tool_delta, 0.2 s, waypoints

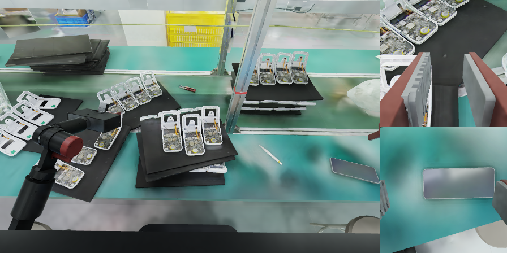R 641 482 328, 10 95 30, 95 -1 -30, 70. L -296 546 490, 22 59 78, 97 -3 -25, 21. Base. Head 0 52. Camera 697, 1 79 62, 100 -1 0

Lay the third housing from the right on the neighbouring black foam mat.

R500500500 L509552494508495495499
